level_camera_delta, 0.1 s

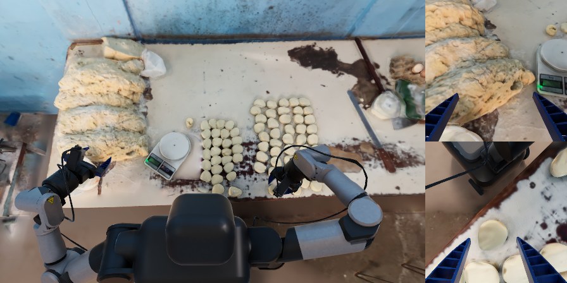R 307 1094 160, -21 94 -26, -77 0 64, 66. L -456 958 269, 30 60 74, 92 1 -39, 102. Camera 1144, 1 95 33, 100 -2 0

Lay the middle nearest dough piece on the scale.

R465503512500492501501
